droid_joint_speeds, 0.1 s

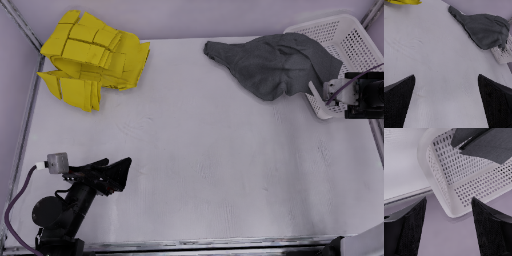R joints -17 101 91 -59 -14 -104, 402 -419 177, 40 13 -91, 92 -3 40, 63. L joints -1 26 7 11 18 -35, 255 230 166, 94 -33 -12, -19 -77 61, 88. Camera 35 32 856, 40 0 -92, -3 -100 -1

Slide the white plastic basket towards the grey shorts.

[-0.11, 0.10, 0.05, 0.03, 0.07, -0.18, 0.27, 0.00, 0.00, 0.00, 0.00, 0.00, 0.00, 0.00]
